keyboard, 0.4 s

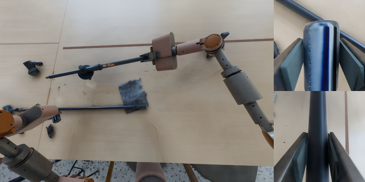R 11 510 290, -78 61 16, -18 -46 87, 20. L -411 529 16, -7 98 17, 85 -3 52, 35. Camera 613, -4 97 23, 100 4 0

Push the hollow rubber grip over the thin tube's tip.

R> x20 L> a37 r22 w49 i6 e40 j6 x35
